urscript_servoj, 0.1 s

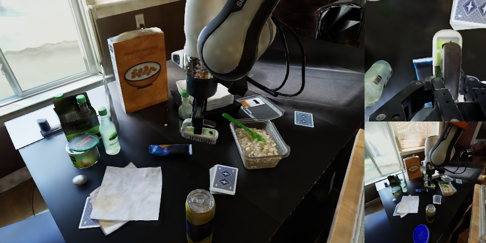R joints 17 15 -8 -142 6 160 -22, 479 75 130, 4 1 -100, -47 88 -1, 19. Camera 203 503 538, 49 -63 -61, -80 -60 -3
servoj([0.3010, 0.2649, -0.1327, -2.4839, 0.0993, 2.7947, -0.3882])
rq_move(198)

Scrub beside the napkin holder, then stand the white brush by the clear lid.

servoj([0.2895, 0.2930, -0.1776, -2.4537, 0.1570, 2.8128, -0.2498])
rq_move(255)
